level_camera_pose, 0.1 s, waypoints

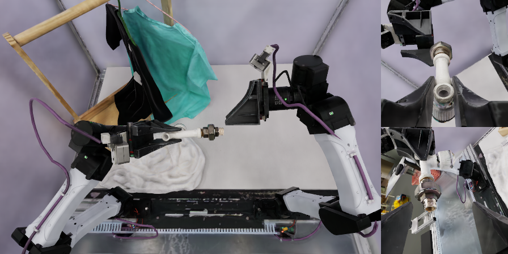R 82 501 313, -99 16 4, 15 76 63, 79. L -58 506 265, 97 -20 -16, 1 64 -77, 23. Camera 970, -3 87 49, 100 4 0
R520625328401516504515576563079 L485627316597480484501564423023

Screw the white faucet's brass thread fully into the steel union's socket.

R519628324400509496499530595080 L484630317596473500504515401009
